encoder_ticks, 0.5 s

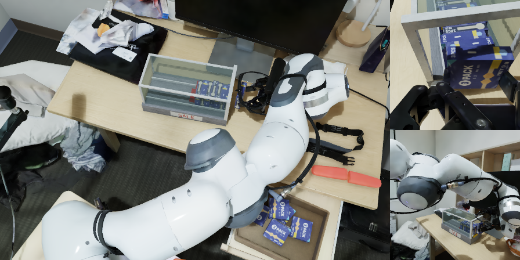R joints -43 78 37 -49 9 94 61, 675 -126 112, -6 80 -60, 100 5 -4, 63. Camera 49 -212 1122, 39 17 -90, 40 -92 0
1554,2940,2471,1488,2146,3122,2747,63

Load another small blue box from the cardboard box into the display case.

1552,2963,2490,1492,2141,3140,2730,64
